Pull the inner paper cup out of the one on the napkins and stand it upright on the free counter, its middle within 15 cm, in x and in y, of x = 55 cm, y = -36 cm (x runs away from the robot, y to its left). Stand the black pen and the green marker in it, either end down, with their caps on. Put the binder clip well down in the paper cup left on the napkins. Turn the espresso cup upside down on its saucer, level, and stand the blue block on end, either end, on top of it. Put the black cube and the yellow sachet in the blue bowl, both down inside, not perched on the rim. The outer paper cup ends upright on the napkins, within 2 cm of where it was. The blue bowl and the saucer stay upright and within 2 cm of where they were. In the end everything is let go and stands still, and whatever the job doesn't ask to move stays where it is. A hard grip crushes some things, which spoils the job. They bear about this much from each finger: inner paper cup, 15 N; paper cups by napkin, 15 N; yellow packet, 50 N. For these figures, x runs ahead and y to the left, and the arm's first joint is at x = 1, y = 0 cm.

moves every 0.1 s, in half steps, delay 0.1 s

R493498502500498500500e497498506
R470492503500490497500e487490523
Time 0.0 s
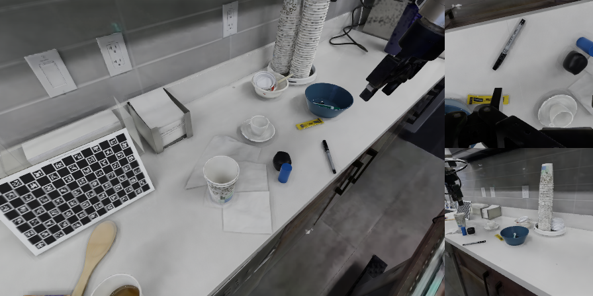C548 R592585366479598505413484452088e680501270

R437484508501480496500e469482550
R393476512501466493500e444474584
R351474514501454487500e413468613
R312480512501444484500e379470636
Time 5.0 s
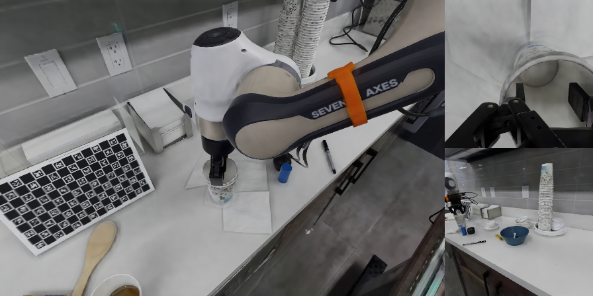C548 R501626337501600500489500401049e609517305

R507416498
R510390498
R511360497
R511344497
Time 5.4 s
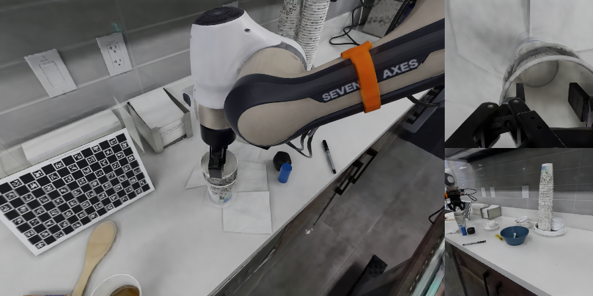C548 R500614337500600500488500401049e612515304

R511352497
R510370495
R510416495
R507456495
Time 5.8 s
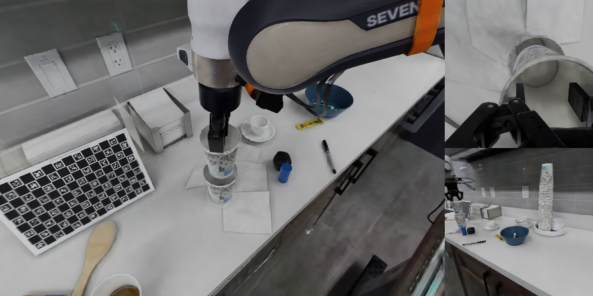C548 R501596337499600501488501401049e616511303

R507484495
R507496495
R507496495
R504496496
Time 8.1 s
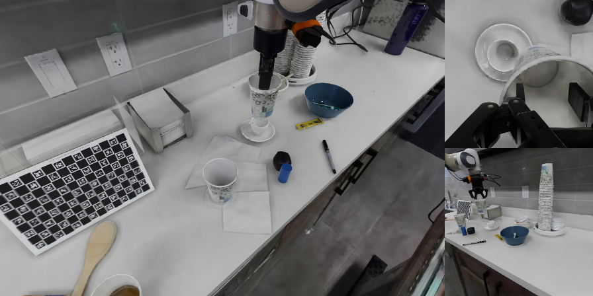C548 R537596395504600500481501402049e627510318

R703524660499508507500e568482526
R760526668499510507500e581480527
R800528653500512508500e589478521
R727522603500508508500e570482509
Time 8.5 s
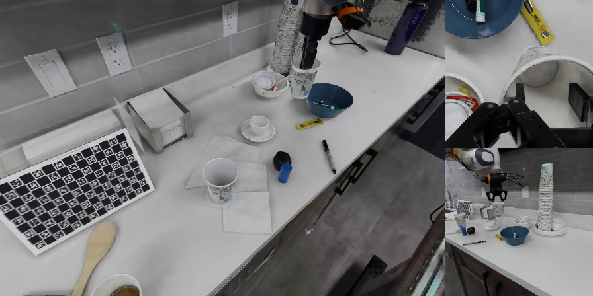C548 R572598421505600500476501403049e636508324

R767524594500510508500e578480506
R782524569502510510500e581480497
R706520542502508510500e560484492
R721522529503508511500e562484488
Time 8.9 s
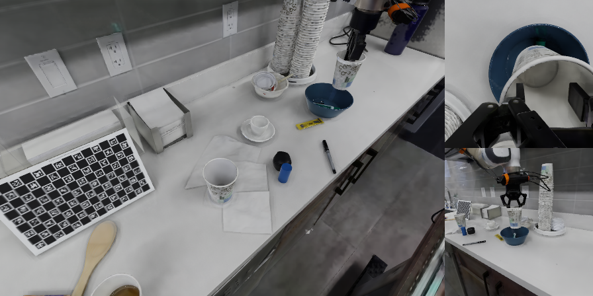C548 R615601438504600498471499404049e647507327

R706520513505508510500e557484484
R689518502506506508500e551486482
R643516496506506508500e540488482
R576510493506504508500e523490483
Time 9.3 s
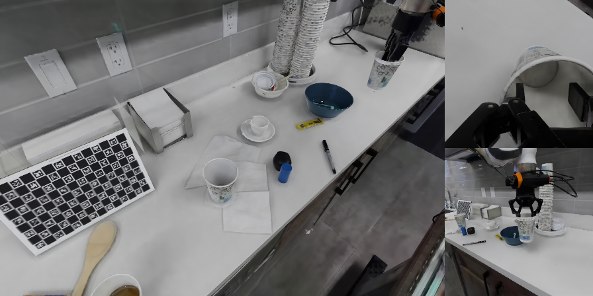C548 R649604441503600497467499406049e655505327

R519506493505502507500
R489504498505500507500
R483504501506500505500
R486504501506500505500
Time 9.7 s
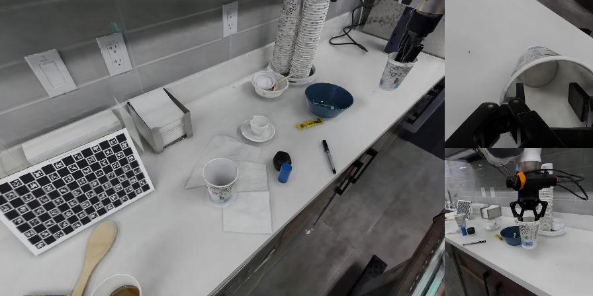C548 R656604440502600497466498406049e657505326

R489506501506500505500
R493504499503500505500
R497502497
hold
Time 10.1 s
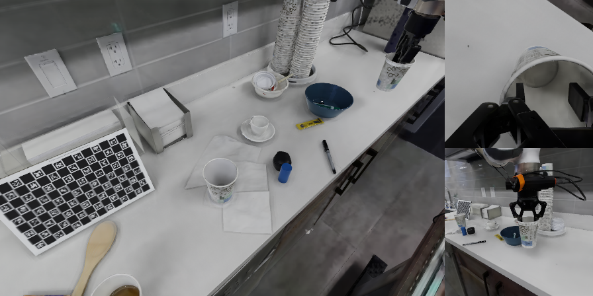C548 R654605440500600499466499406049e657504325

hold
hold
R501524501
R500548503
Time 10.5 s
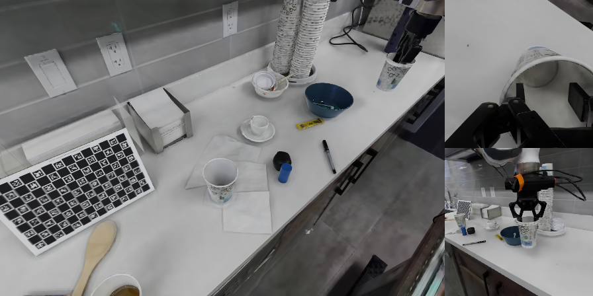C548 R655605440499600500466499406049e657504325

R501570501
R502586504
R502592507
R500594508
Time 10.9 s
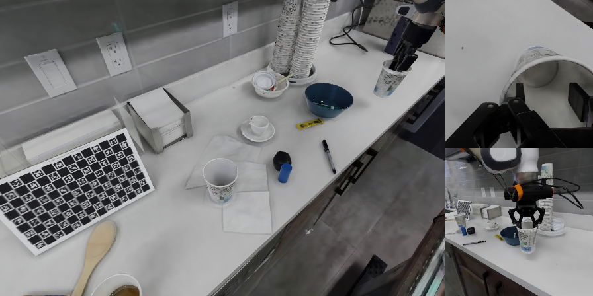C548 R655612439499600500466500406049e657505326

R501578511
R501564511
R499548513
R498538511
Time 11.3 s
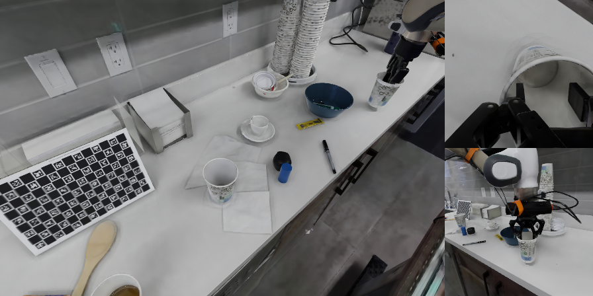C548 R655623439499600500466500406049e656507330

R498526511
R498520511
R498514511
R498512509
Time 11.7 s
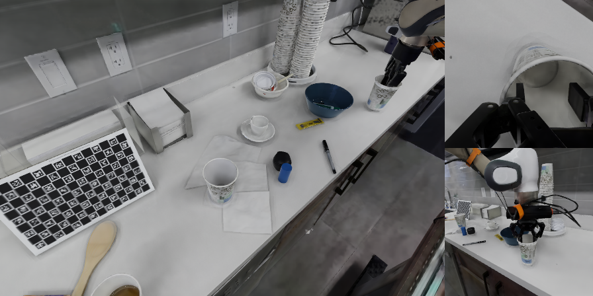C548 R655626439500600500466500406049e656508331

R498512509500500500495
R498512509500500500495
R498512509
R499508507
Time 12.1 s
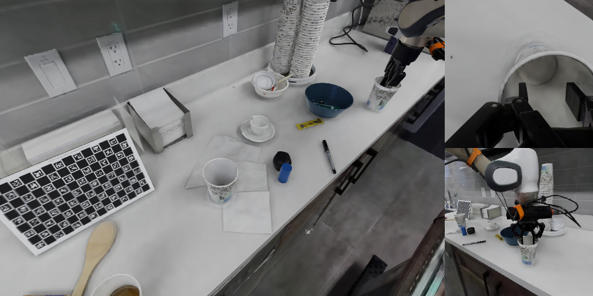C548 R655626440500600500466500406044e655508331

R499504507
R500500500
R500500500
hold
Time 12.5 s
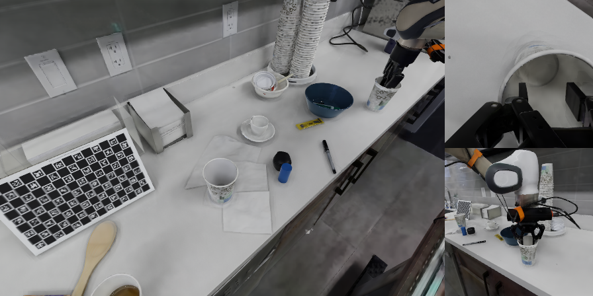C548 R655628440500600500466500406044e655508332

hold
R503480500
R503462503
R503442503500500500489
R504428501499500499489
R505412491497500500492
R508400488
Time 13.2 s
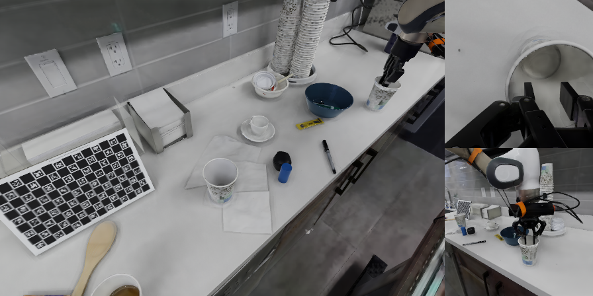C548 R654621442499600501467501406032e656507331

R510400482
R513402482
R515430481496502496500
R517456481495502493500
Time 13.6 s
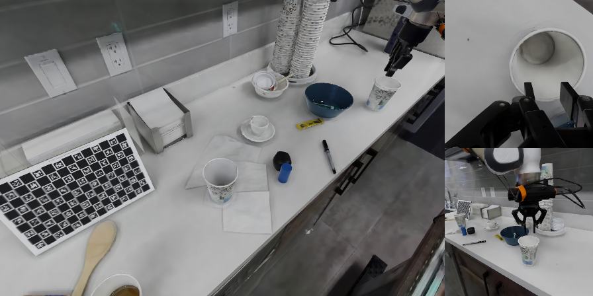C548 R653609443497600502467501406032e657505327

R519478482495502493500
R519490482495502493500
R517490483495502493500
R517490483495502493500
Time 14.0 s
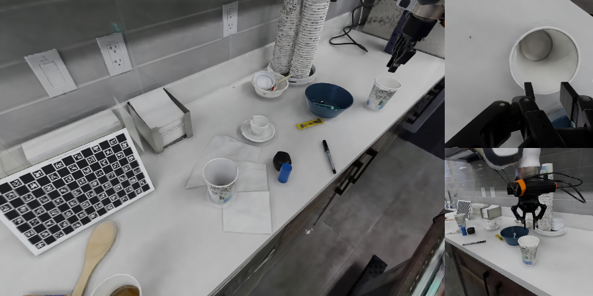C548 R653607442497600501468501405032e657505326

R515490486497504495500
R509490490
R505492494
R501494496
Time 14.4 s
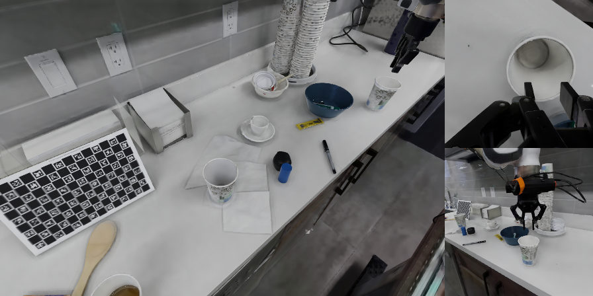C548 R655606441500600500466500406032e657504325

hold
hold
R499504499
R499504499
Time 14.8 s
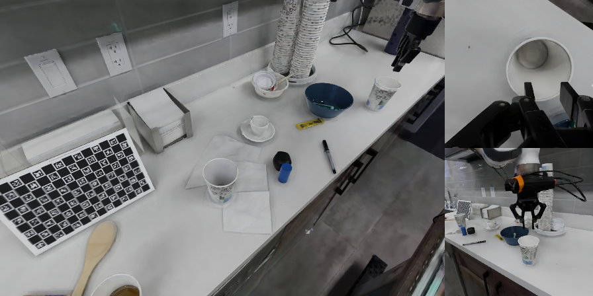C548 R655605440500600500466500406032e657504325

R499504499
R499504499
R499504499
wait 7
R437522505503498505500e489504506
R300570493508498515500e464510513
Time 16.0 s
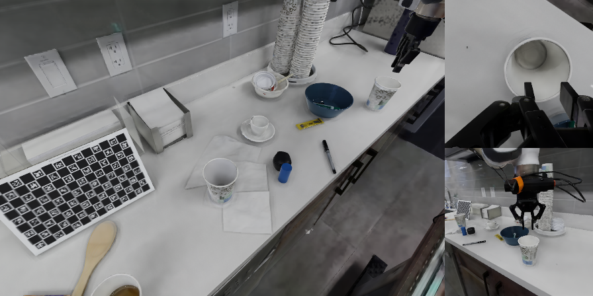C548 R655606440500600500466500406032e657504325

R306568492506498514500e465510515
R215602462505500521500e447516520
R300576469502502518500e461514519
R318572463501504520500e466514518
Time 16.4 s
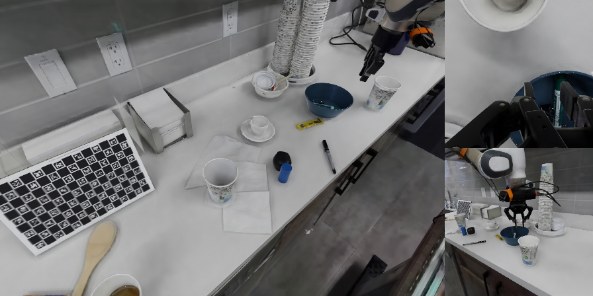C548 R619617436492600504468501405032e652505325

R400544480501506514500e482510514
R452524494499506510500
R485510505499506507500
R498504509500504506500
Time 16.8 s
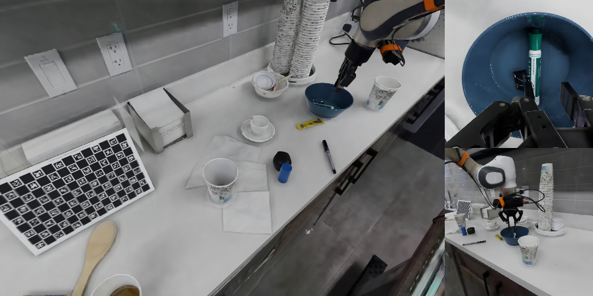C548 R607622432489599504468500405032e648506326

R496504510500504506500
R496504507500504506500
R496506504
R496506504
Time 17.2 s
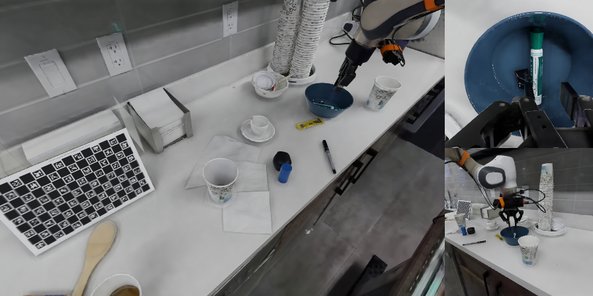C548 R607622433487599505466500406032e649506327

R496506502
R496504502
hold
hold
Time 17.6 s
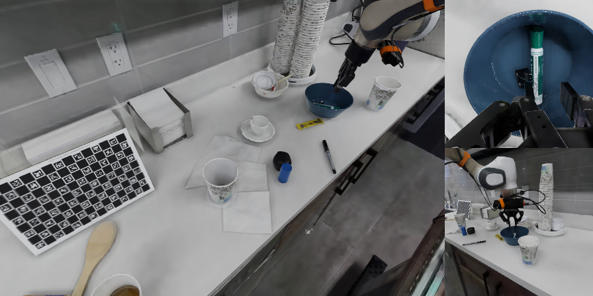C548 R606623433487599505465500406032e649506327

hold
hold
hold
hold
hold
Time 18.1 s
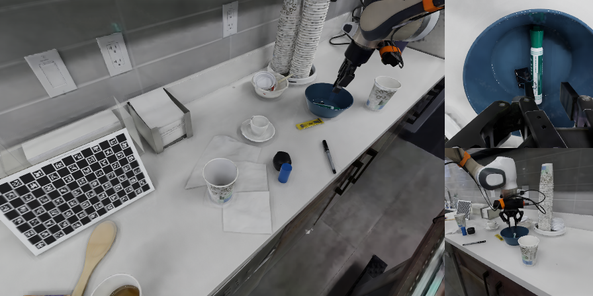C548 R606623433487599505466500406032e649507328

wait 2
R506522500
R511548497500498500500
R517572493
R521590489499496499500
R513596488
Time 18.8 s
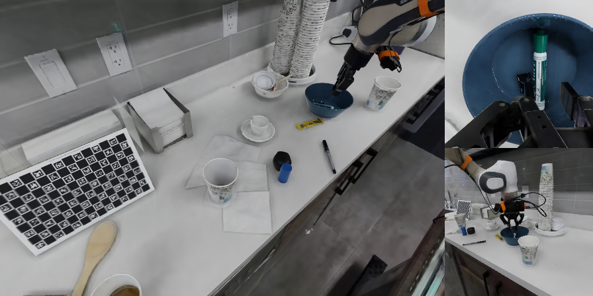C548 R607628434486599505467500406032e648508329

R505594491
R497576495
R494560495
R494536495
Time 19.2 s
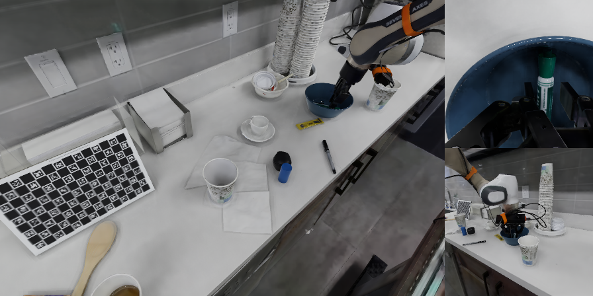C548 R608642433487599504468499405032e646512335

R496516496
R498504496
hold
R498498496501500501468
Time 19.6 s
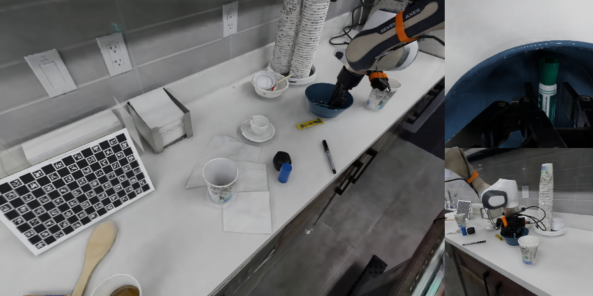C548 R608644433487599504468499405032e646513337

R498498496500500500468
R500500494500500500471
R500500494500500500481
R501500496500500500484
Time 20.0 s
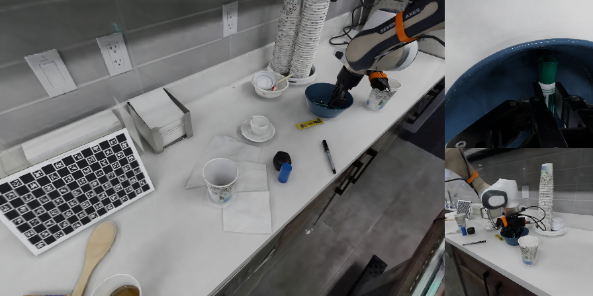C548 R608644433487599504468500405017e646513336

R501500496500500500484
R498492485500500500484
R494482473
R492454466
R491428462
R495388469
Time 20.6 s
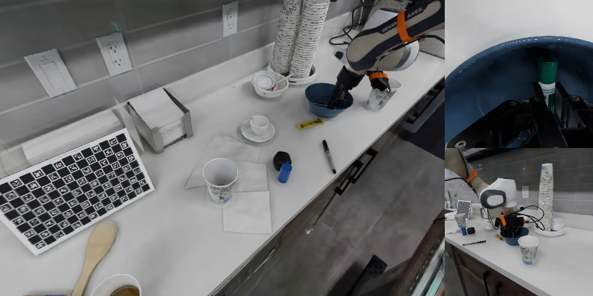C548 R606641431486599505469500405016e647510333

R500358473
R504356477
R509366481
R511412485497502495490
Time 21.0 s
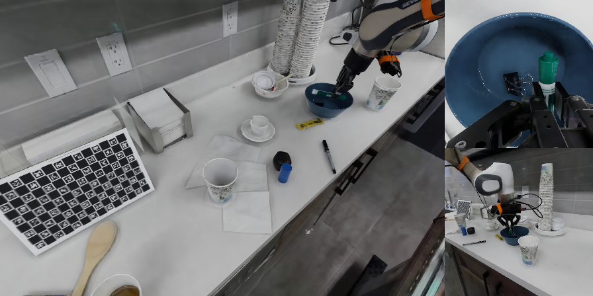C548 R605622429484599505469500405016e649505325

R512452492497502495490
R512484495497504492490
R513500498497504492490
R513502498497504492490
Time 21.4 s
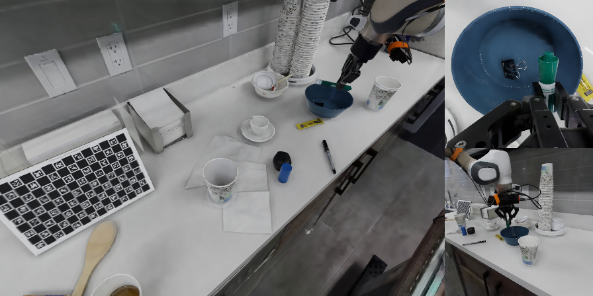C548 R605616428483598506469500405016e651503320

R511502499495502493490
R508500500497502495490
R504498504
R500496506
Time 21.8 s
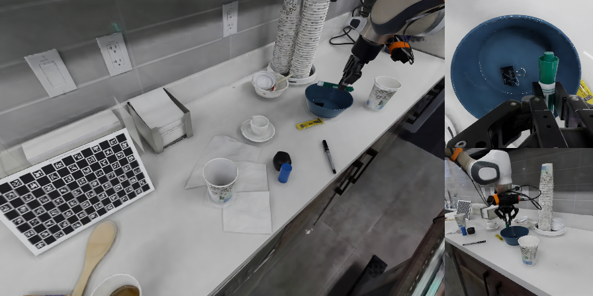C548 R607617427486599504468500405016e651503320

R497496506
R496498504
R499502504
R499504504
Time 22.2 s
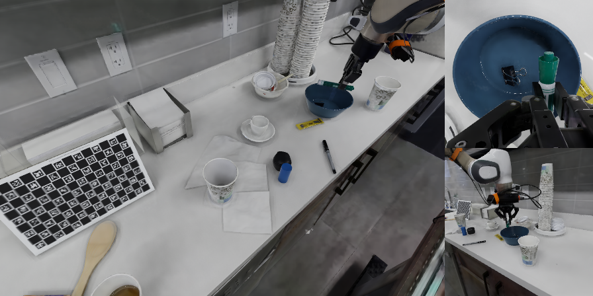C548 R606616427486599504468500405016e651503320

R500504503
hold
hold
hold
